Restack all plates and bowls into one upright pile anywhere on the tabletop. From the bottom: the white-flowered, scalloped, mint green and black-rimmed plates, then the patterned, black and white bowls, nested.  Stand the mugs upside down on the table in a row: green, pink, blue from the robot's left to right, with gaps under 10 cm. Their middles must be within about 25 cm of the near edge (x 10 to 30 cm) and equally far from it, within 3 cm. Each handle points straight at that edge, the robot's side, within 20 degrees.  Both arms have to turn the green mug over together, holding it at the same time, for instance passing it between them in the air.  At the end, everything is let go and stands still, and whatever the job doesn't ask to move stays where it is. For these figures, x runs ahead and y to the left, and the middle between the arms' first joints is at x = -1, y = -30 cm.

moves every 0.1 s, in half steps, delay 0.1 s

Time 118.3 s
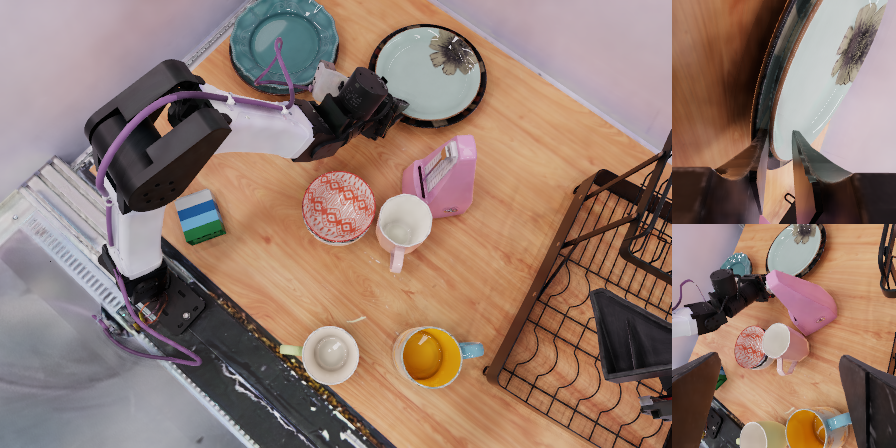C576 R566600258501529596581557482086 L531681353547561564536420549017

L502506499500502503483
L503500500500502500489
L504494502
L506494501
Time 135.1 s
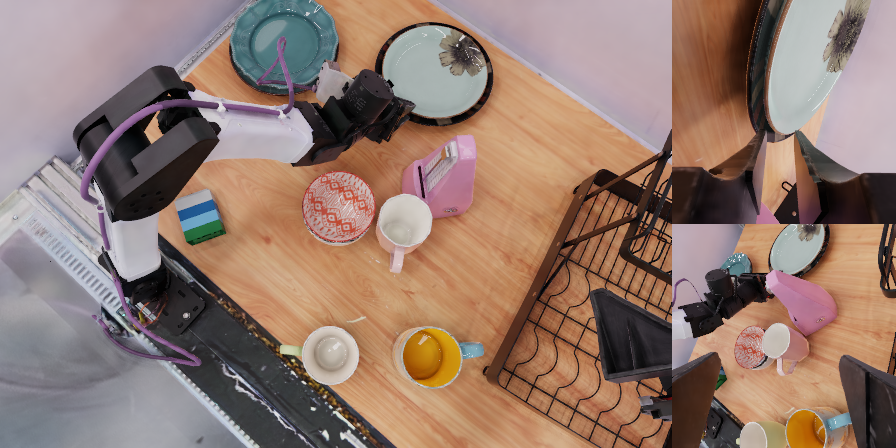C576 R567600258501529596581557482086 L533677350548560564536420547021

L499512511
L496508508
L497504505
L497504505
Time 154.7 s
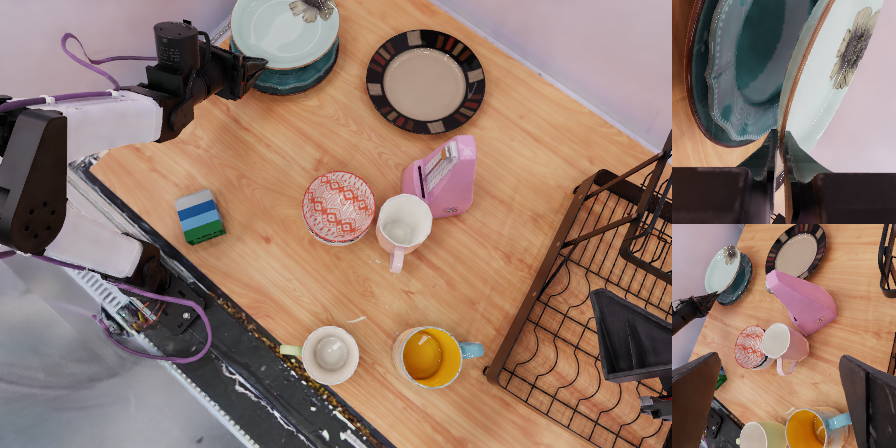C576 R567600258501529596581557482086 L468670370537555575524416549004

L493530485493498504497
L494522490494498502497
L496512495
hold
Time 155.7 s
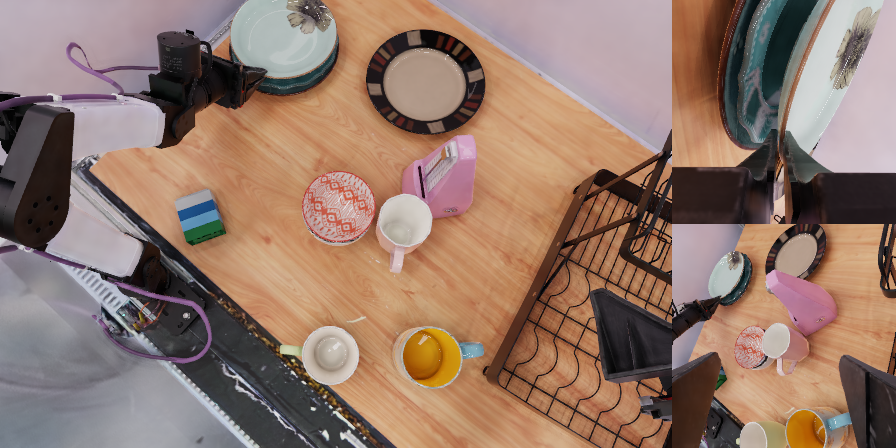C576 R567600258501529596581557482086 L467675368536558573525419553004

L502520499
L501516502
L501508502
hold
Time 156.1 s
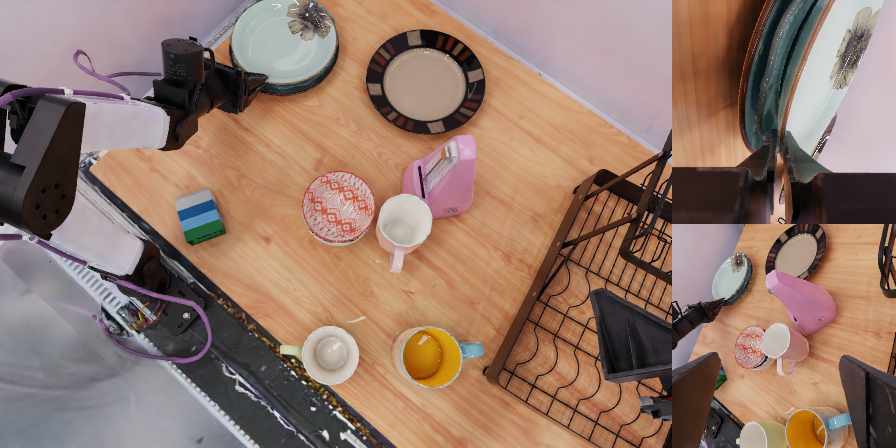C576 R567600258501529596581557482086 L467678368535558573524419553004

hold
hold
hold
hold
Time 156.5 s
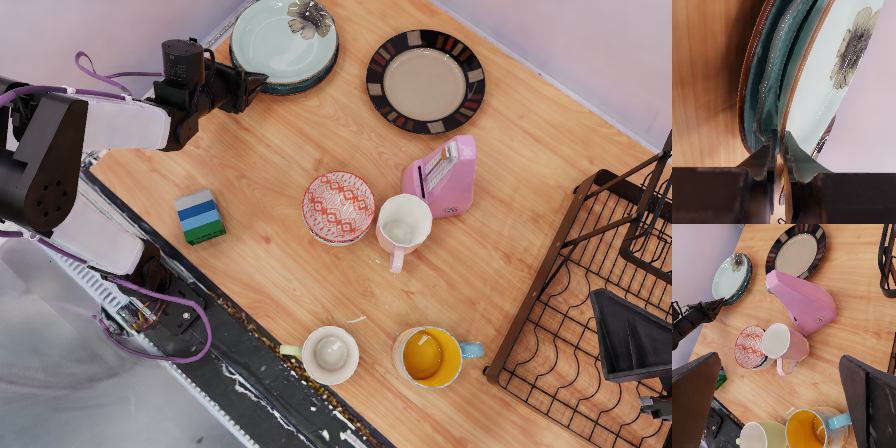C576 R567600258501529596581557482086 L467678368536558574524418552004

hold
L502502499498502501514
L502502499498502501514
L502502499498502501513
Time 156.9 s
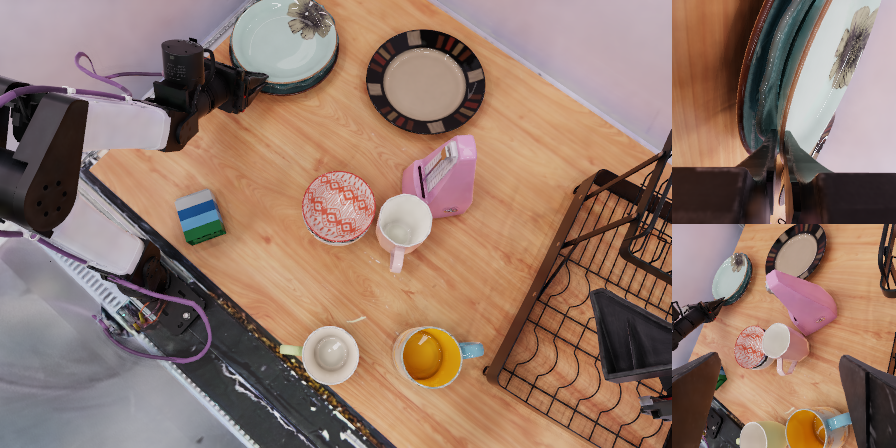C576 R567600258501529596581557482086 L467677369536556575524417550016

L499512493494502502500
L498512491494502502500
L498512491494500502500
L499512493494500502500
L498512491494500502500
L499512493494500502500
L499512493494500502500
L499512493494500502500
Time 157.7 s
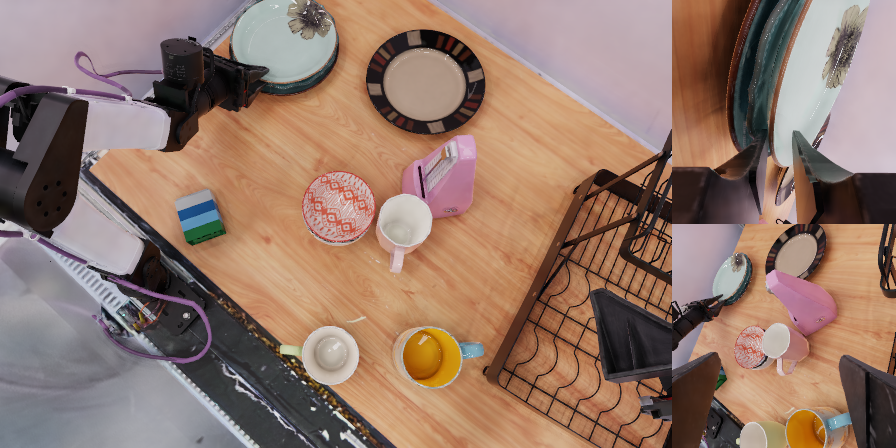C576 R567600258501529596581557482086 L467677369536556575524417550018

L499508496
L499508496
L499506496
L499506496
L499506496
L499506496
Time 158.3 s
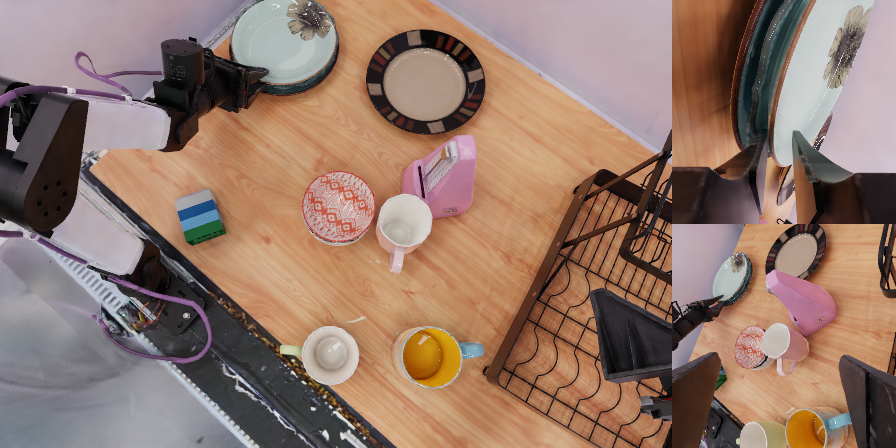C576 R567600258501529596581557482086 L467678368536556574524417551018

L500506497
L499504498
hold
hold
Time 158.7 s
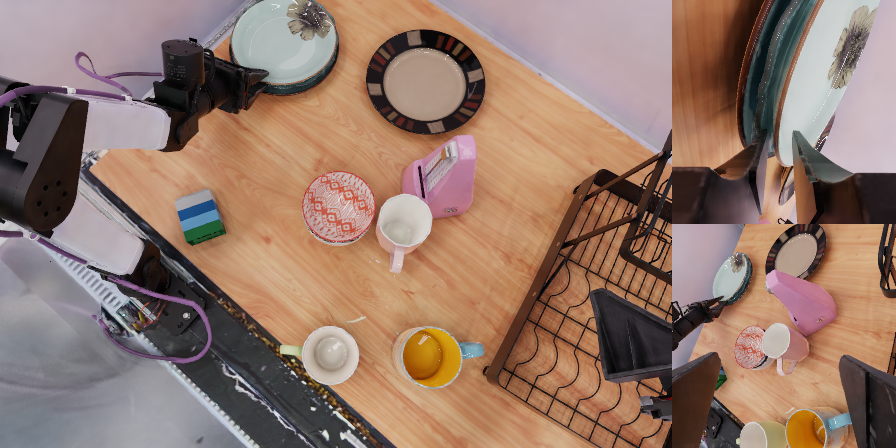C576 R567600258501529596581557482086 L467678368536558574524418552018

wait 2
L495492488493502504500
L489484478486502509500
L481470459486502509500
L473458442492502506500
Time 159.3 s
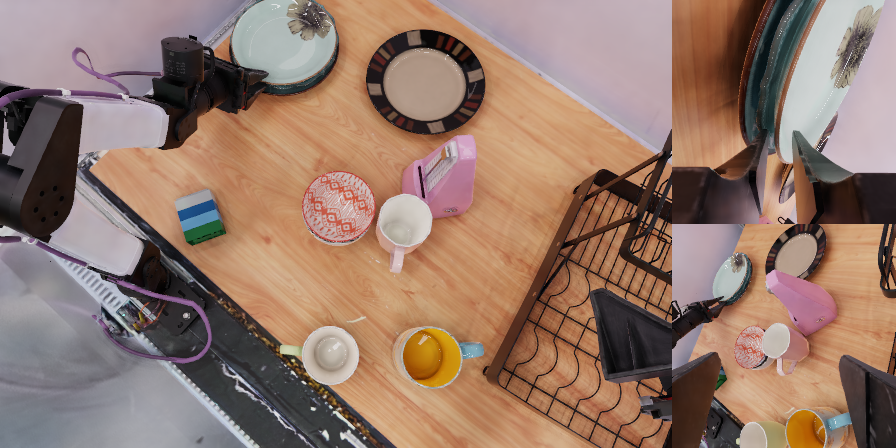C576 R567600258501529596581557482086 L467676366535561571525421555018

L493438451494502505507
L513428463494504505507
L545458476488504507506
L572476489490506506500
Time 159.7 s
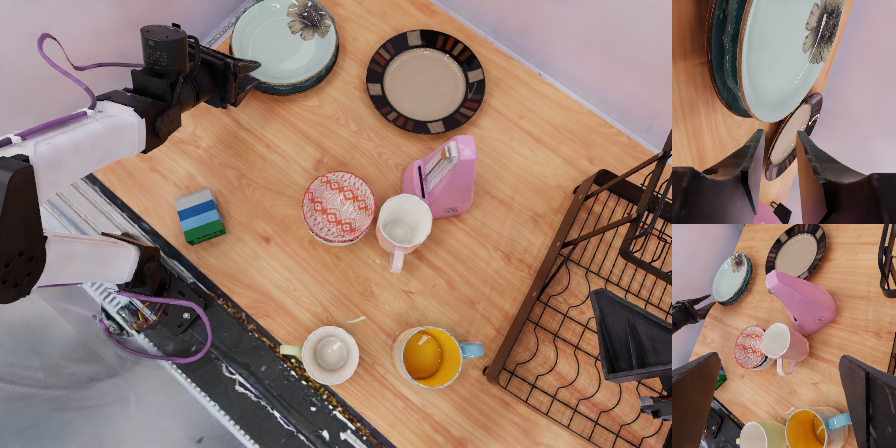C576 R567600258501529596581557482086 L468662363536559572526419553024

L584496492490504506500
L555518494487500506500
L551518499490496506500
L555510504494496505500
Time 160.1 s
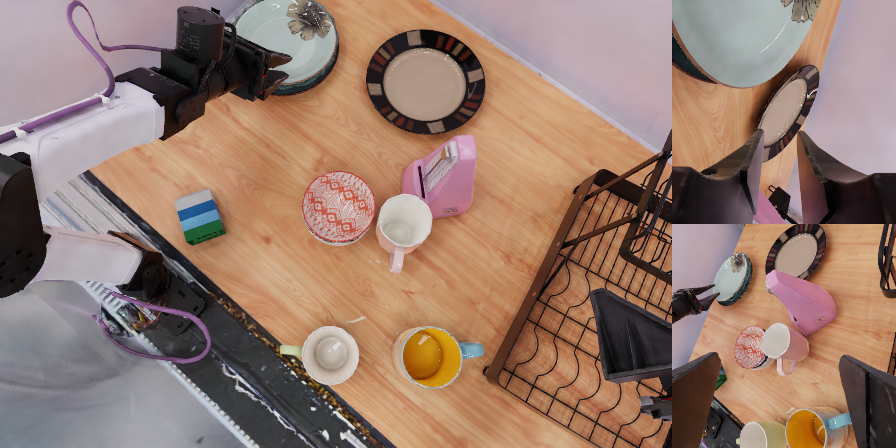C576 R567600258501529596581557482086 L481660361540562568530422554025

L576502507497498505500
L562502503
L557508499498498504500
L556512492497498505500
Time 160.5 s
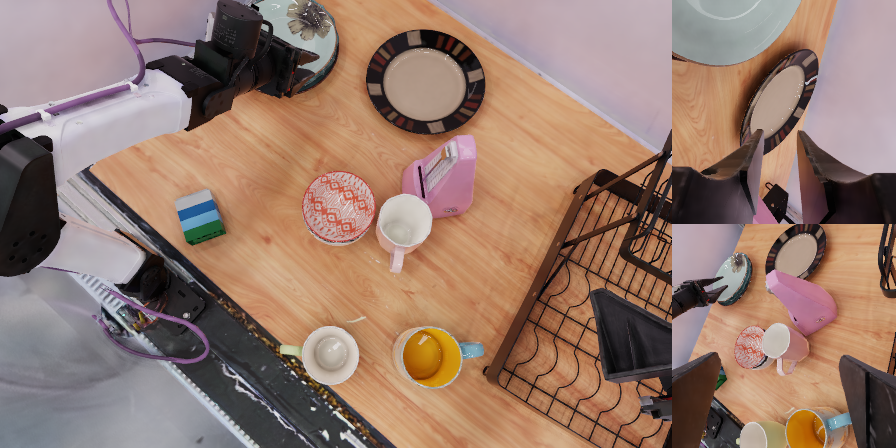C576 R567600258501529596581557482086 L492658361541562566531422554025

L575514490497500505500
L562514490
L554522481498498504500
L548530473497498505500
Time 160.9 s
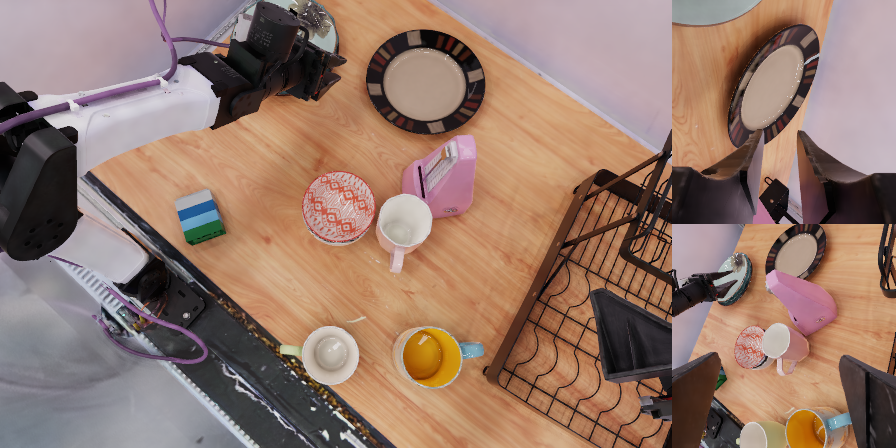C576 R567600258501529596581557482086 L502659359543563564534423553025

L563534460497500505500
L551526468
L543530464500500503500
L533534462500498503500
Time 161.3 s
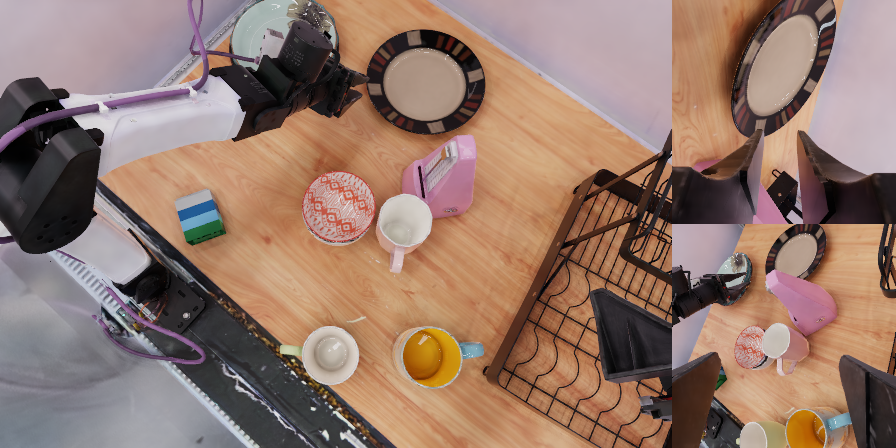C576 R567600258501529596581557482086 L512662352545565561537424554025

L541542450501500504500
L534542456
L532554463
L522562476501496502500
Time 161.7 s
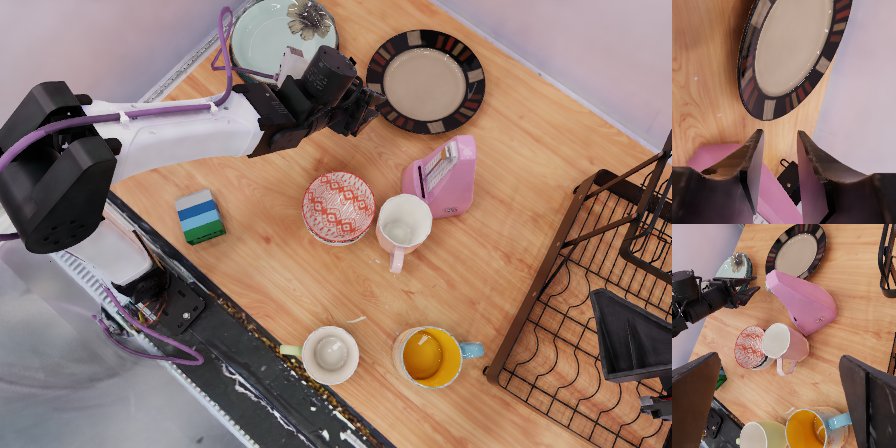C576 R567600258501529596581557482086 L519665344547565560539424553025

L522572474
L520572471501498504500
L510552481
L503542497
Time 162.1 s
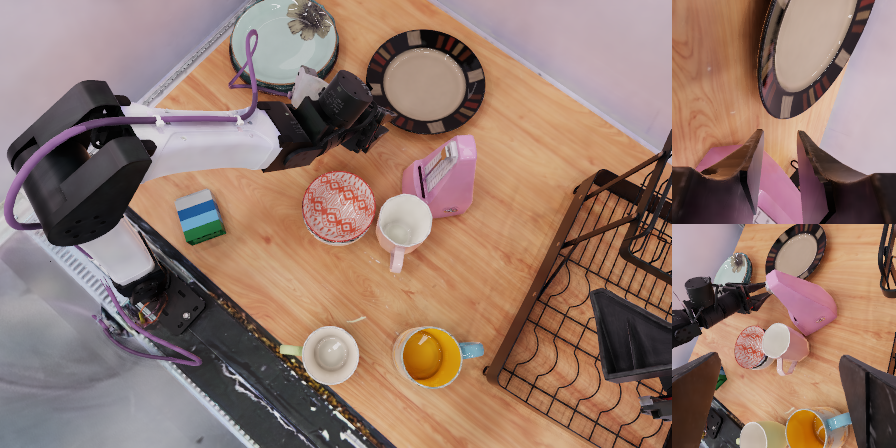C576 R567600258501529596581557482086 L524672340546566559540425553025

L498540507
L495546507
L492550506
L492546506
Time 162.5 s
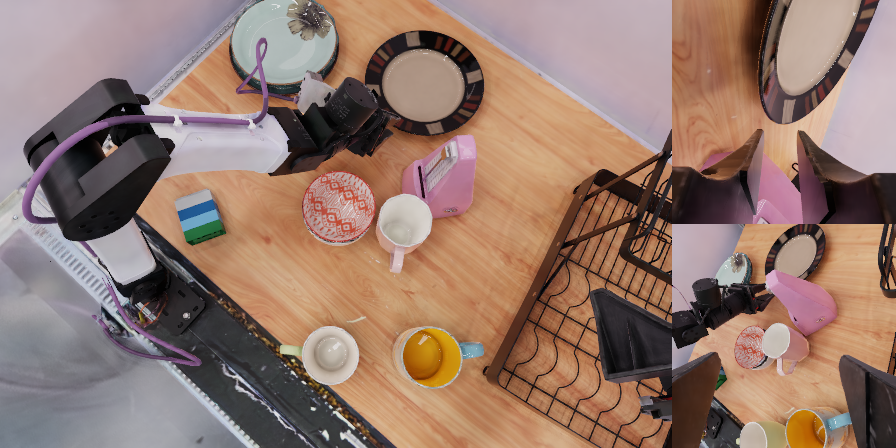C576 R567600258501529596581557482086 L525675341547565560539424553025

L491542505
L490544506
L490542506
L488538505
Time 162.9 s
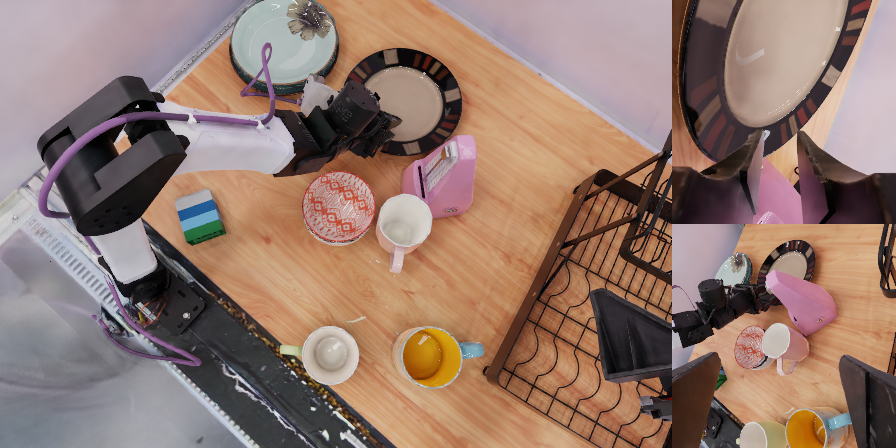C576 R567600258501529596581557482086 L526678342547565560538424552025

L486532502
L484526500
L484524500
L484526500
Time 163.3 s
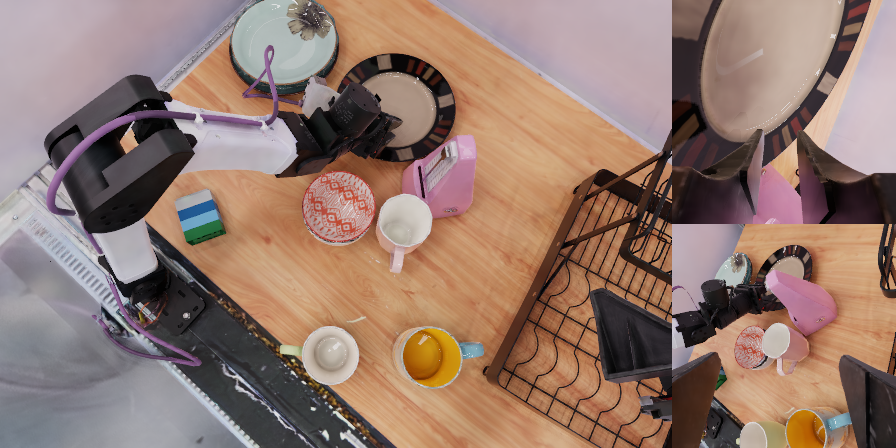C576 R567600258501529596581557482086 L527678342547565560538424552025

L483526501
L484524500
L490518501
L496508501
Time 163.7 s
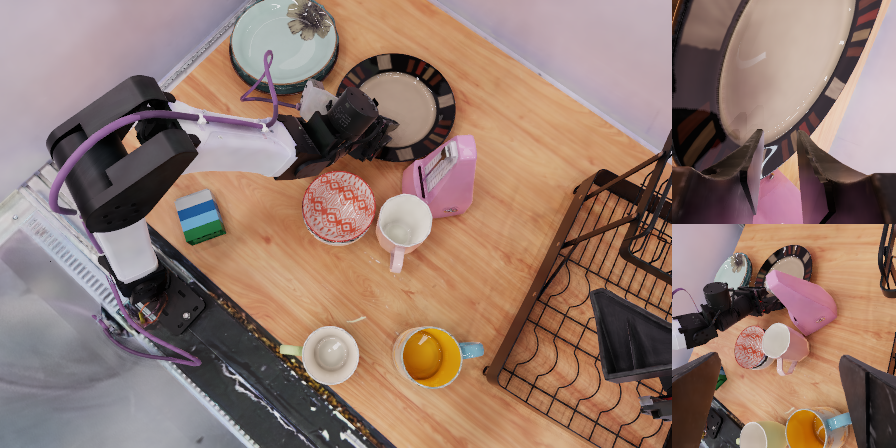C576 R567600258501529596581557482086 L525681342545566560539425553025

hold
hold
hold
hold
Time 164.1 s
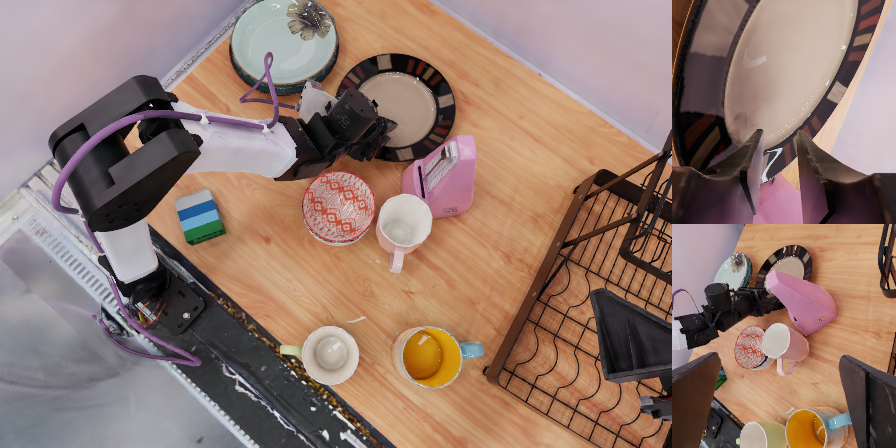C576 R567600258501529596581557482086 L525681342545565561539424552025

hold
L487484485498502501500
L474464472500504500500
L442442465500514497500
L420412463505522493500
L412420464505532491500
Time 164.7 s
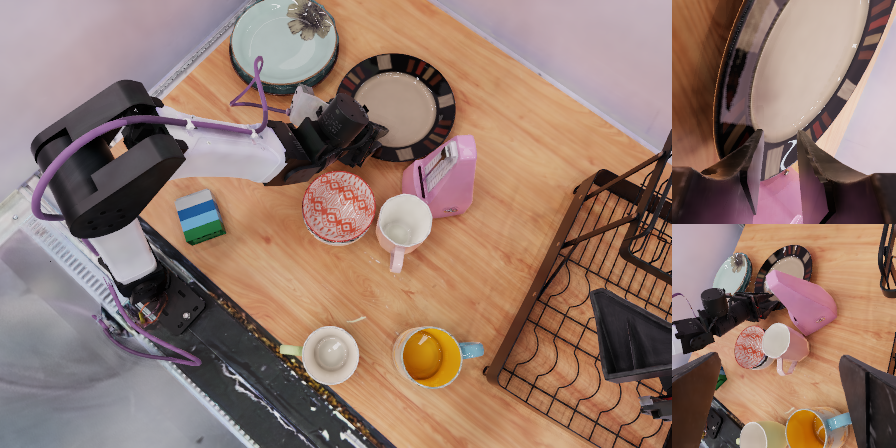C576 R567600258501529596581557482086 L518678338546566560541425552025

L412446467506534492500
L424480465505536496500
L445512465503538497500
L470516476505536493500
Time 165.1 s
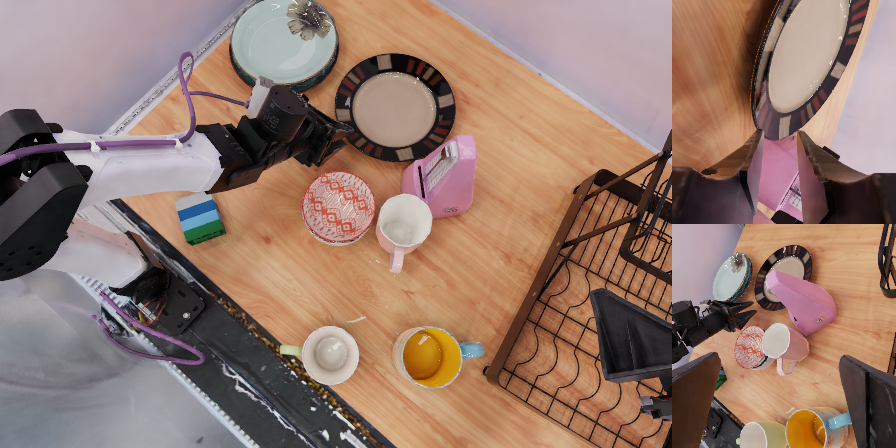C576 R567600258501529596581557482086 L502675334552565556545424546025

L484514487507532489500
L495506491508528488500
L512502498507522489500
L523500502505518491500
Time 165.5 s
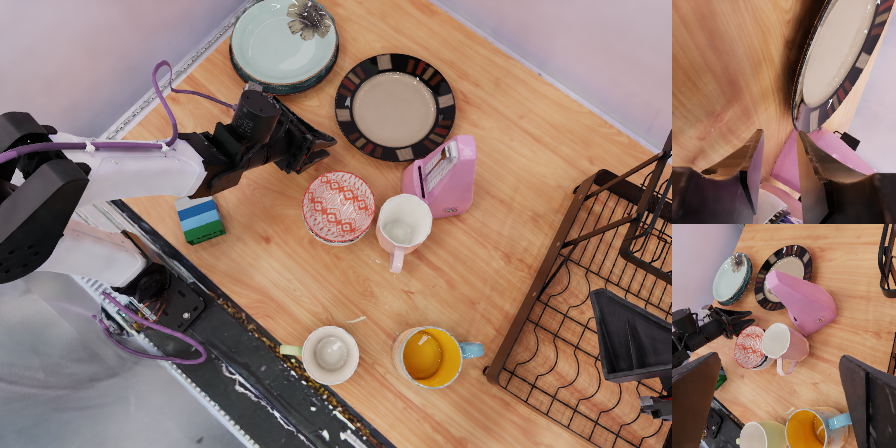C576 R567600258501529596581557482086 L498679333558564551548423542025

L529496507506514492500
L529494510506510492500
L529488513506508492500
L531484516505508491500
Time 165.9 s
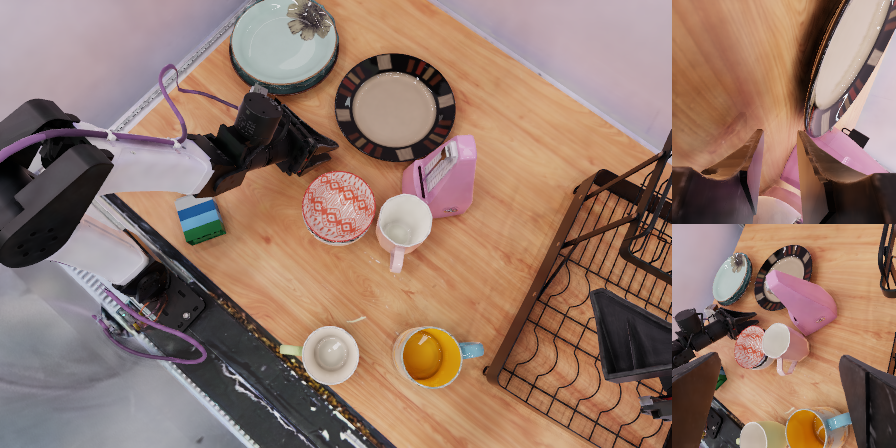C576 R567600258501529596581557482086 L499683334559564549549423541025

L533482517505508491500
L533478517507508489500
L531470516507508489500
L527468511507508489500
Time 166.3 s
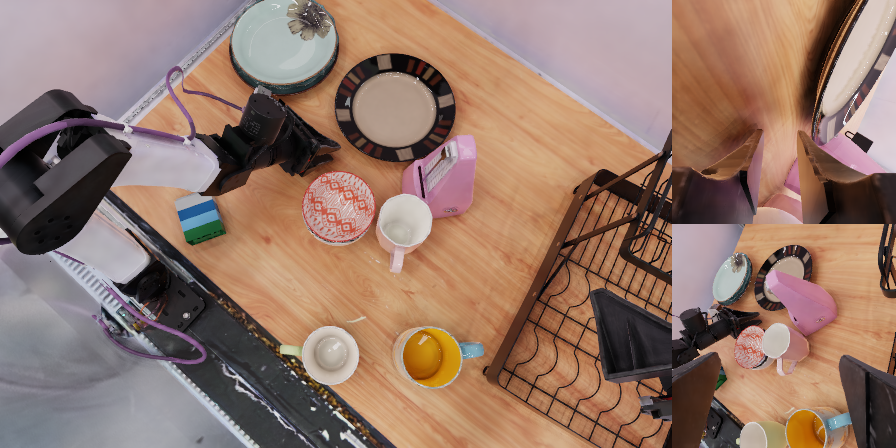C576 R567600258501529596581557482086 L500685334559564549550424541025

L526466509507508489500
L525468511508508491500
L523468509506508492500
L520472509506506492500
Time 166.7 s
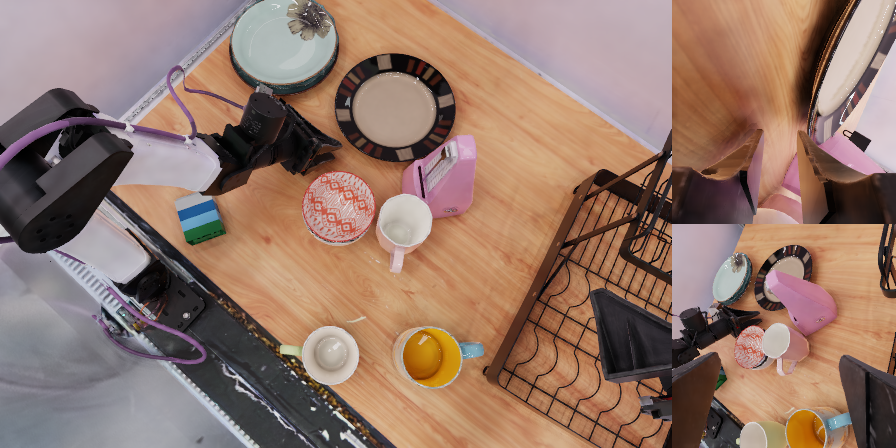C576 R567600258501529596581557482086 L501684335561563549549422539025

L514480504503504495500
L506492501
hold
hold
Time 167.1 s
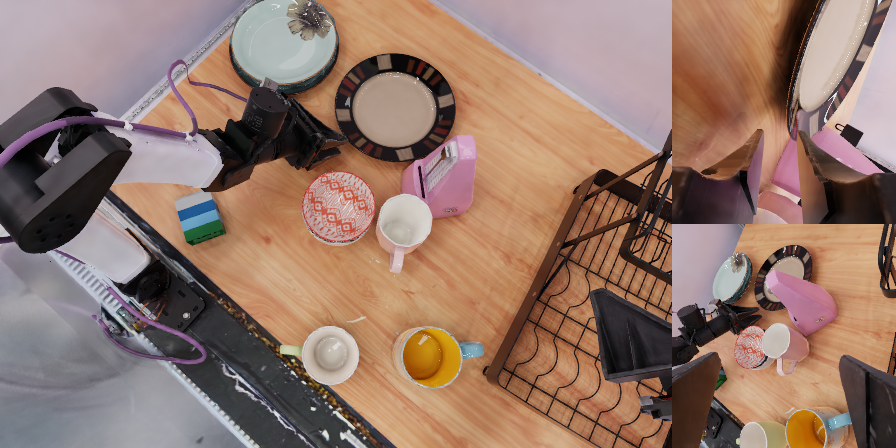C576 R567600258501529596581557482086 L503681336563560548548420537025

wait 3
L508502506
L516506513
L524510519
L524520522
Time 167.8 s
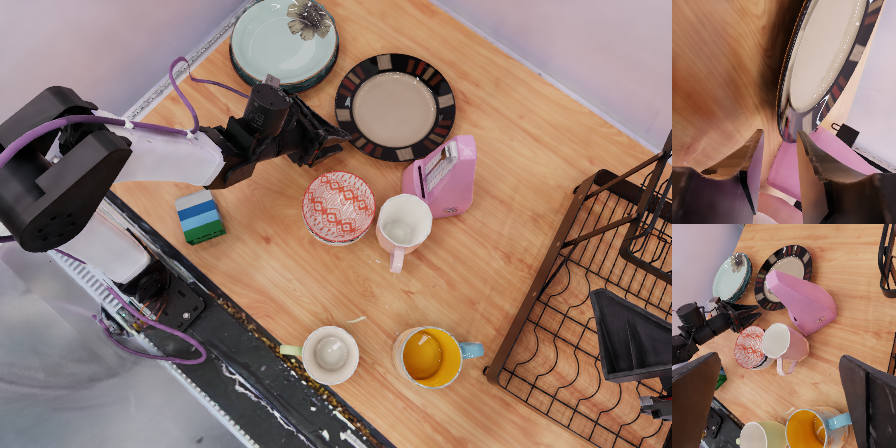C576 R567600258501529596581557482086 L505680337564559549547419536025

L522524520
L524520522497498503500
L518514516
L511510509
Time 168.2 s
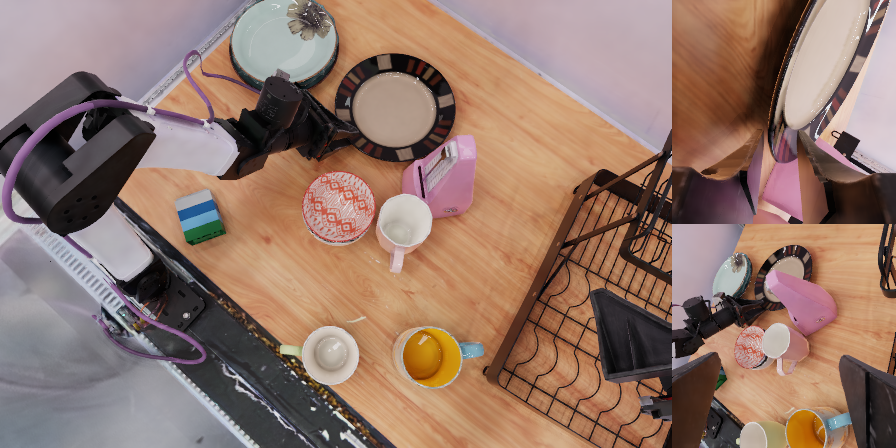C576 R567600258501529596581557482086 L509682341564560548548420537025

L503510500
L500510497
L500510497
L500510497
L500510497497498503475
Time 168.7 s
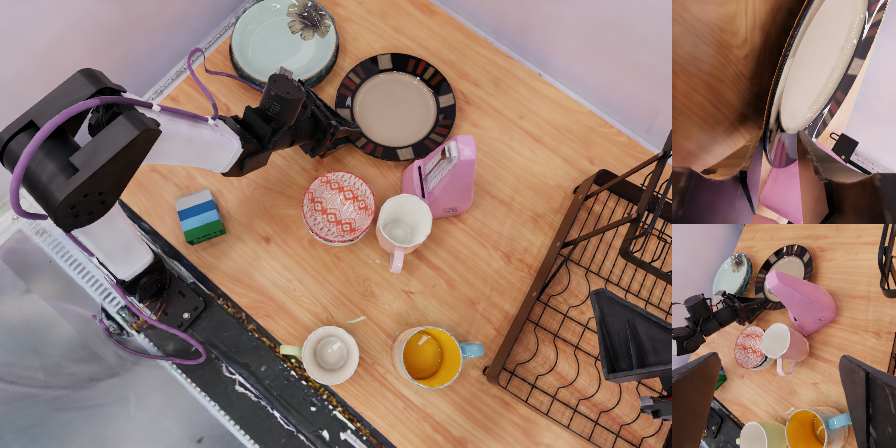C576 R567600258501529596581557482086 L509683341564560548548420537025

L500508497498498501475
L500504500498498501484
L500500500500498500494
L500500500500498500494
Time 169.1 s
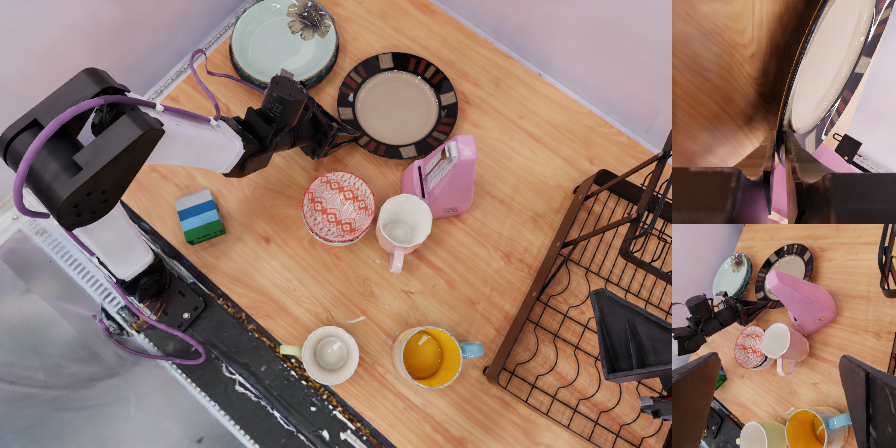C576 R567600258501529596581557482086 L509684341563561548548421537007

L500500500500500500494
L500480500507500489494
L498460501515500480494
L498440501521500472494
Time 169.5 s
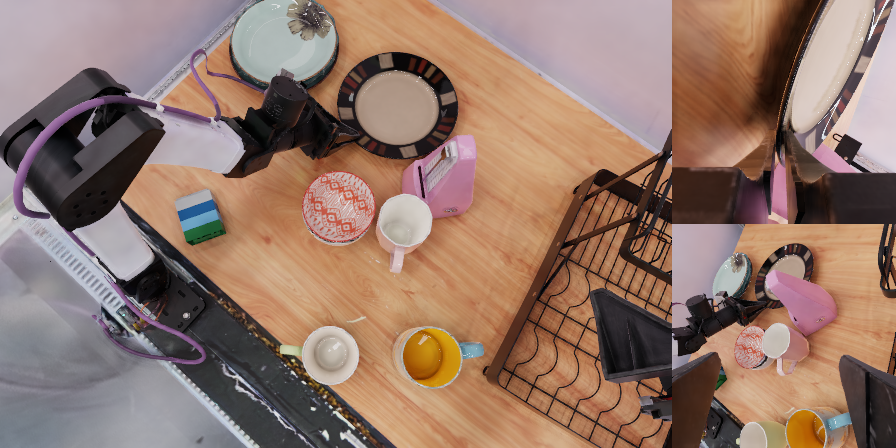C576 R567600258501529596581557482086 L510683341564559549547419536006

L497426500526500465495
L497412500529500460496
L498400501531500456497
L501412502527500464498
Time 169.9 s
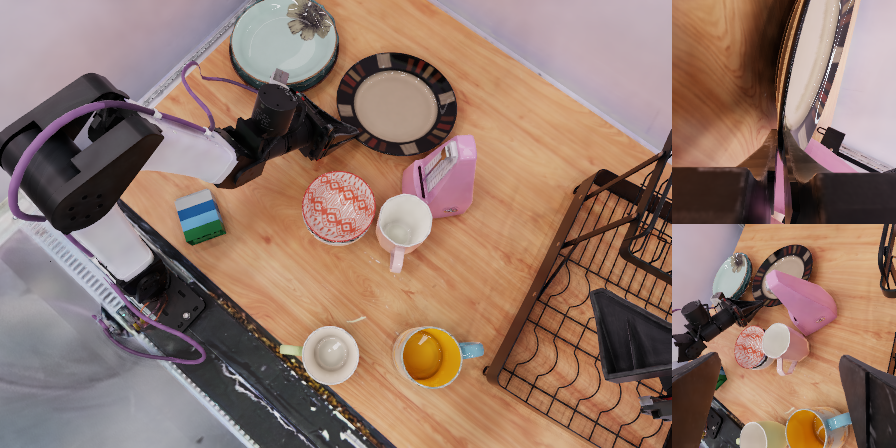C576 R567600258501529596581557482086 L508680340568550553539413531003

L509410508526502468498
L513410513524502470498
L513412515523502471498
L513414513521502472498
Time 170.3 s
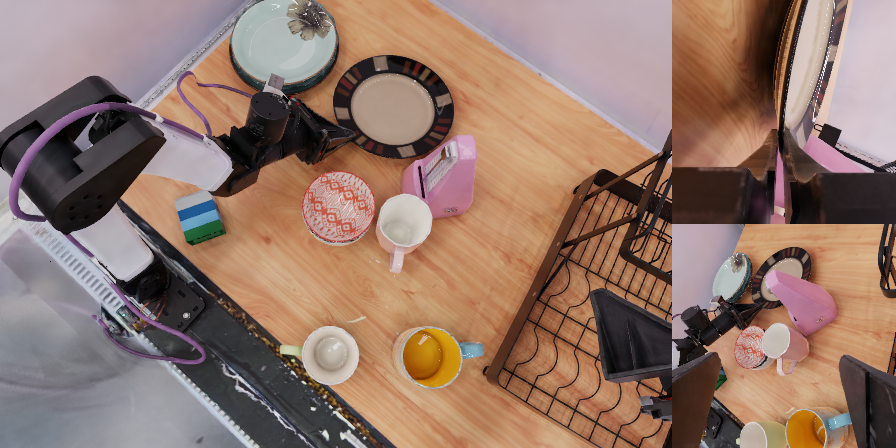C576 R567600258501529596581557482086 L508679339569547554537412529003

L515416511522502474498
L513420510521502475498
L516422513521504475498
L518424516521502475498
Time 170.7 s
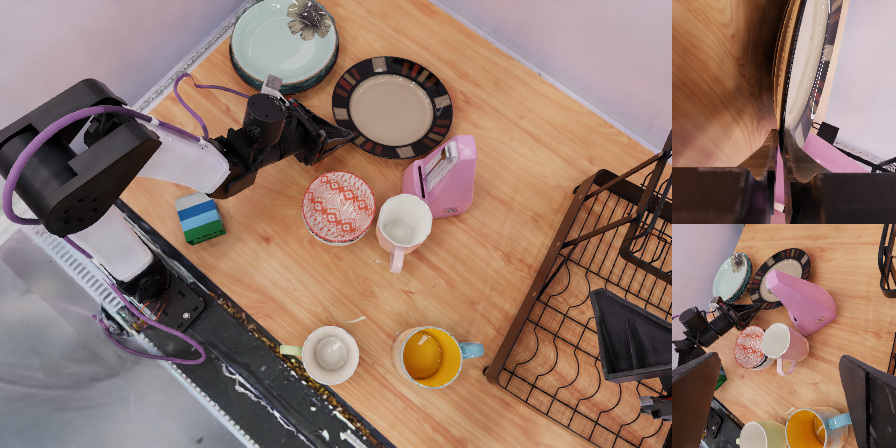C576 R567600258501529596581557482086 L507678338570546555536411529003

L520430517519502476498
L517440517517500480498
L513452515516500484498
L510464515513500487498
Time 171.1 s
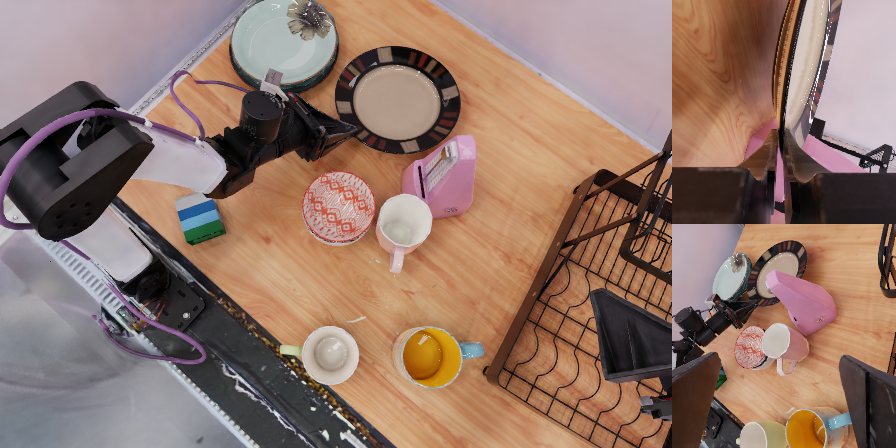C576 R567600258501529596581557482086 L509672339573539556530408525003

L507474512509500492498
L505482509506500495498
L505490506
L504496502
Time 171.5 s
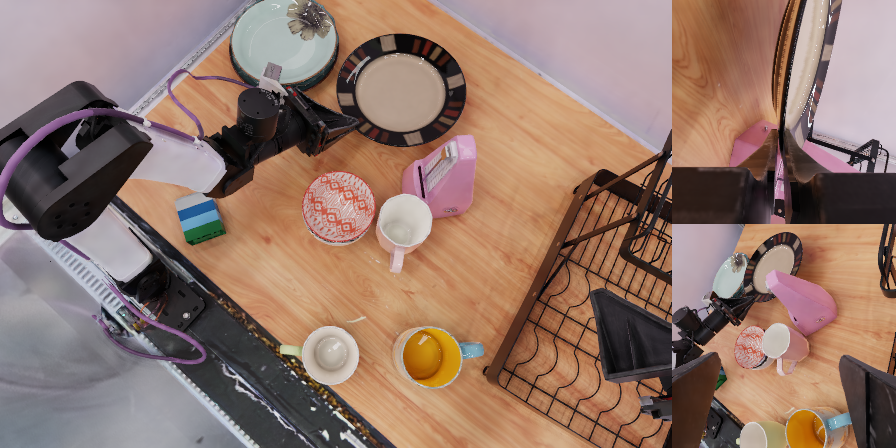C576 R567600258501529596581557482086 L509669340575535557527406522003

L504496502
L498468507503498500498
L491440511503496500498
L465442527501488502498
L441456542501480502498
L421490553497474505497
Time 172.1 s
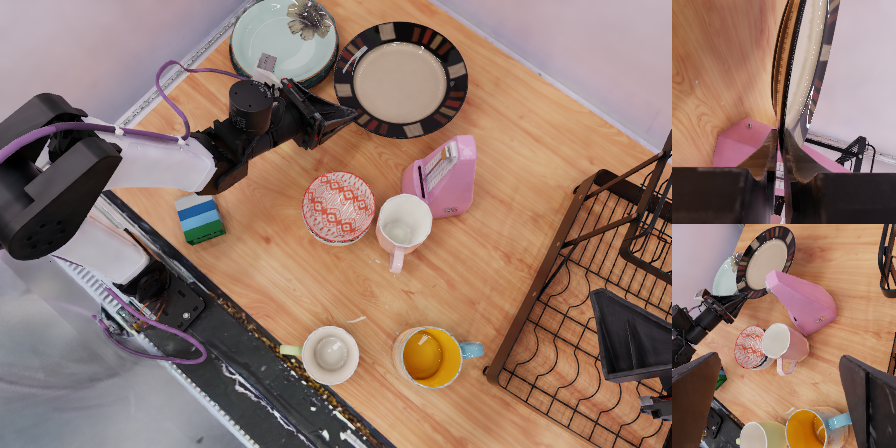C576 R567600258501529596581557482086 L506658343574529561522404518004

L435526538491478511497
L431548529486478514497
L427554522484480516497
L412552526484476516497
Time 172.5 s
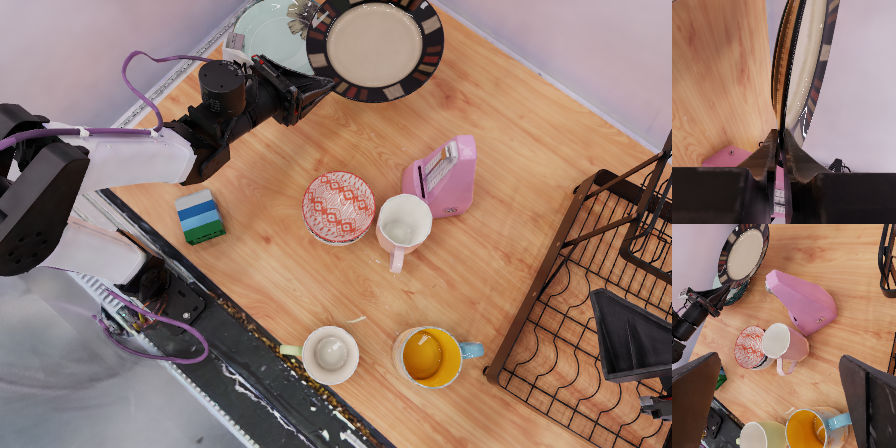C576 R567600258501529596581557482086 L498656351568527568519404519004

L424546522487480513497
L424542524489478512497
L424542522489478512497
L414544525486476512497
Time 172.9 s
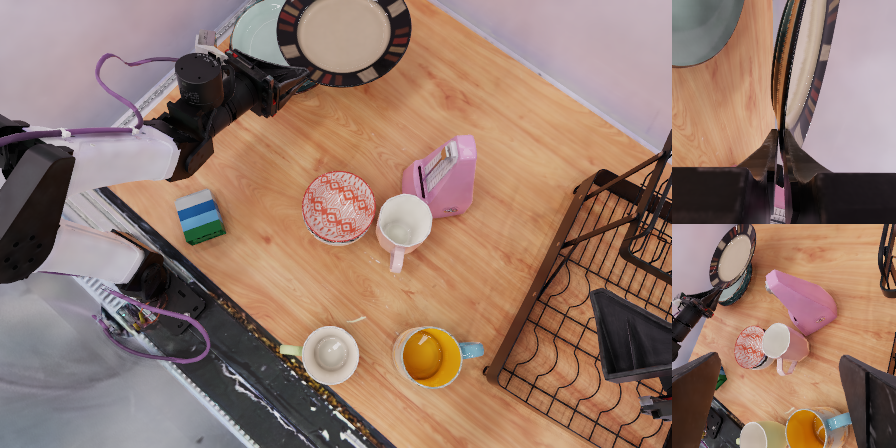C576 R567600258501529596581557482086 L486657357559530575518404524004

L429542518486480512497
L430546519488480510497
L438550513488484510497
L438552513486484512497
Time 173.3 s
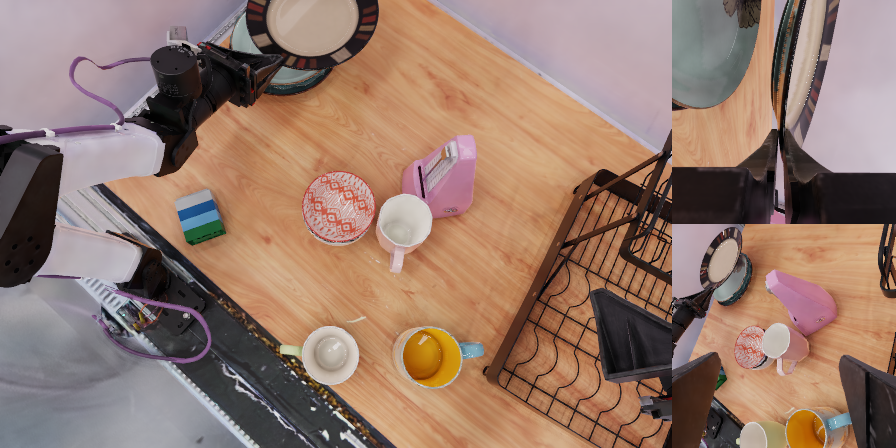C576 R567600258501529596581557482086 L477657363550530581516405526004

L438552513486484512497
L451550507486486509497
L471560496486492509497
L485568489486496509497
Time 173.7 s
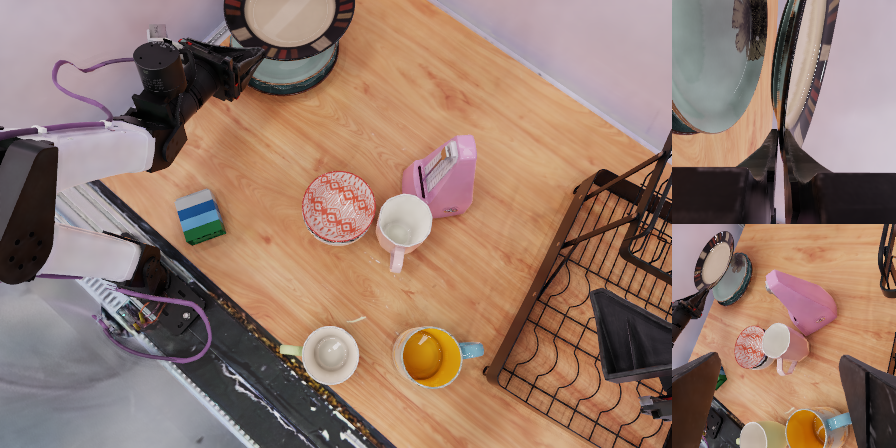C576 R567600258501529596581557482086 L468657367543531585515405527004

L490576488486498509497
L488576489486498509497
L488572489488498507497
L488562489490498506497
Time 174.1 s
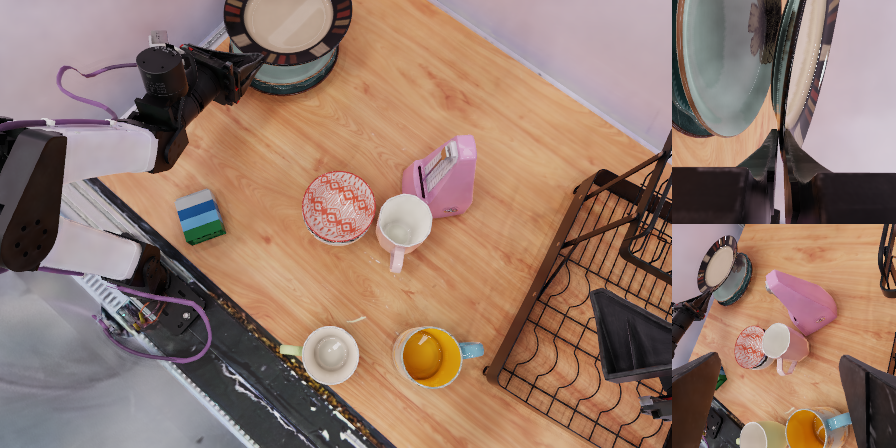C576 R567600258501529596581557482086 L468662367543533584516406529004

L489556493492498506497
L491554492492498506497
L492550491492498506497
L491546489491498505497
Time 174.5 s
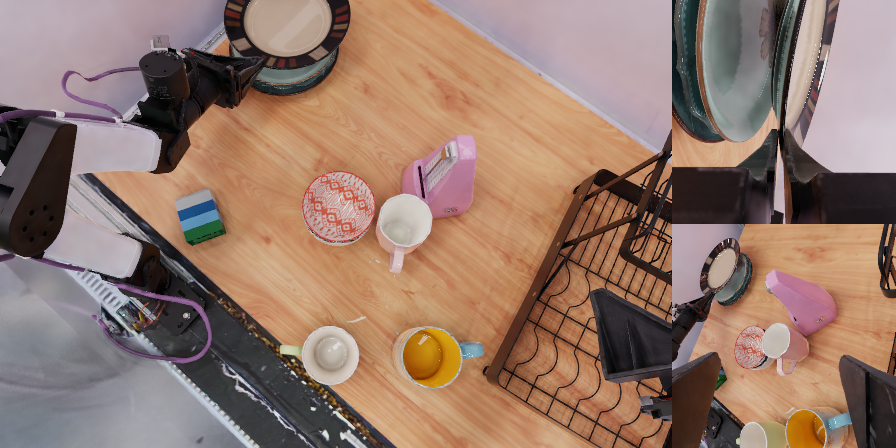C576 R567600258501529596581557482086 L468664367542533584516406529004

L491544486491498505497
L491544486491498505497
L491546486490498506497
L491548486488498507497
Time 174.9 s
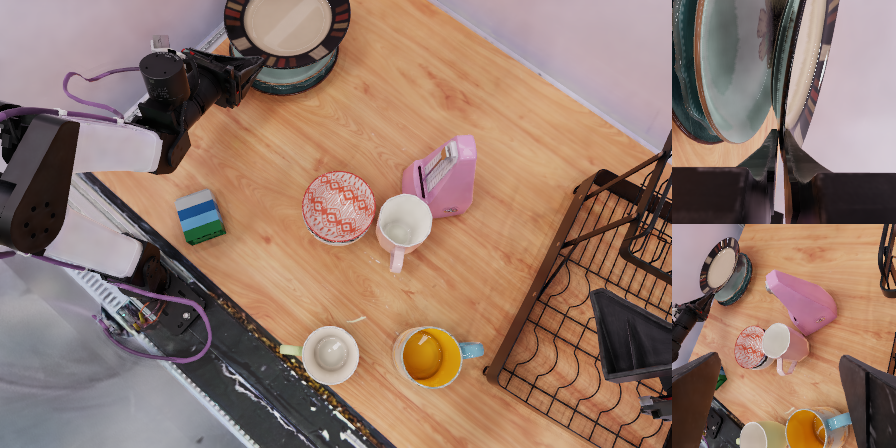C576 R567600258501529596581557482086 L468664367542532585515405528004

L491546486488498507497
L492534491491498505497
L495516497495498504497
L496504501
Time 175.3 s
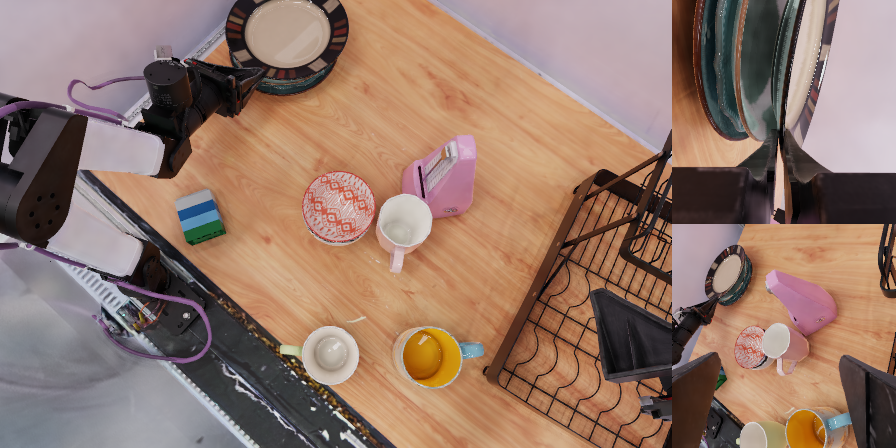C576 R567600258501529596581557482086 L467670365541537583517407533004

L497498503
hold
hold
hold
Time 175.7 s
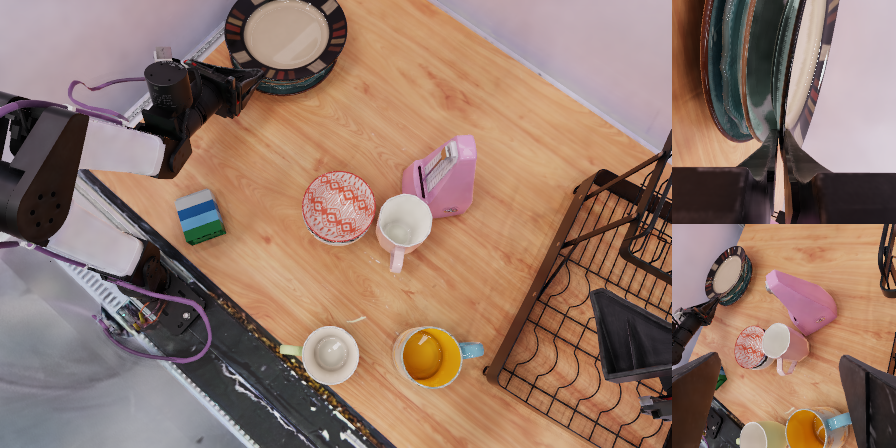C576 R567600258501529596581557482086 L466671365540538583518407533004

L500506500
L500512500
L500516500
L501522502
L500520500
L501516502
L502514499
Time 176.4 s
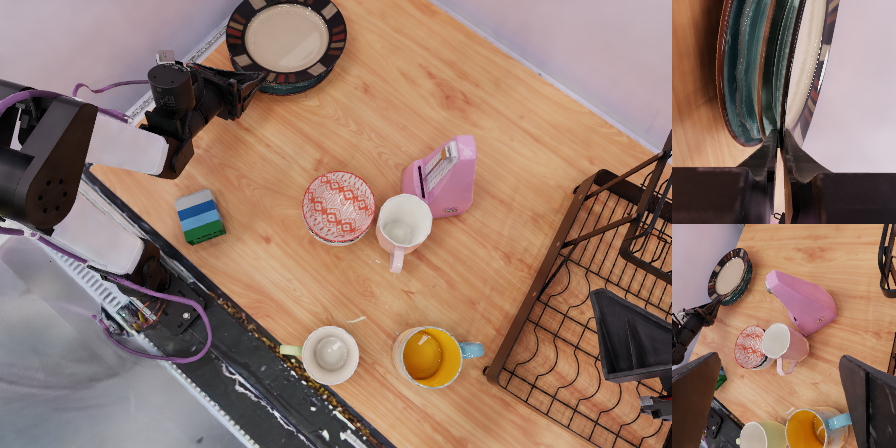C576 R567600258501529596581557482086 L466673366540538583518408534004

L500512497
L501510494
L501510494
L501510494
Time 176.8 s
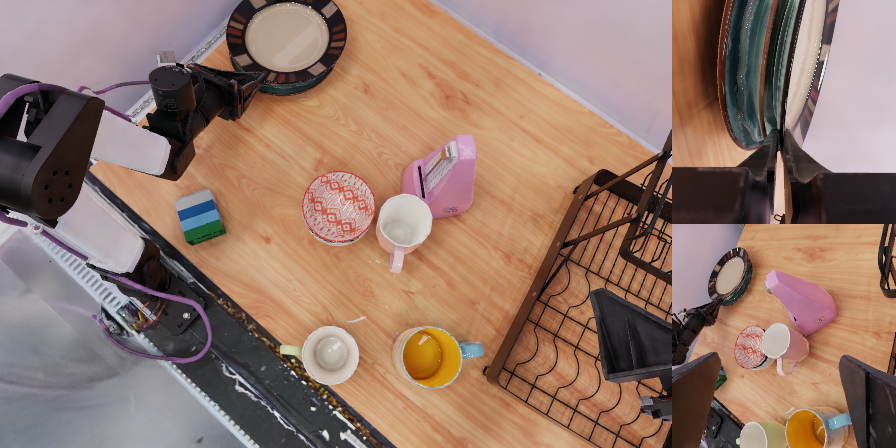C576 R567600258501529596581557482086 L466674366540537584518407533004

L501510494
L501510494
L501508494497500500514
L501508494497500500514
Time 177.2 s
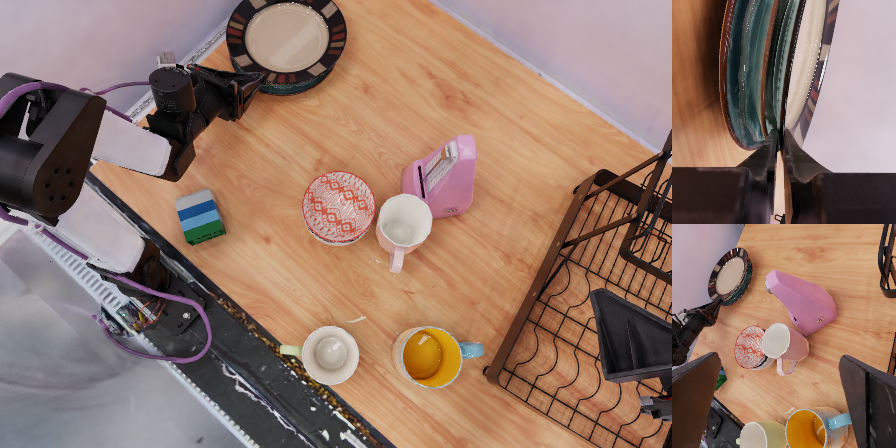C576 R567600258501529596581557482086 L466674366540536584517407531004

L501510494496500501513
L499524490490500503500
L498530488487500503500
L498530488487500503500
